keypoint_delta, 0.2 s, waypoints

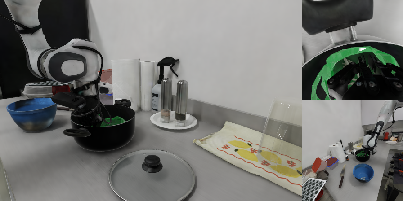R -223 333 637, -2 100 0, -83 -2 56, 17. Camera 368, 1 29 96, 100 -2 0

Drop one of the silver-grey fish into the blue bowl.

R506509506508499496501500502
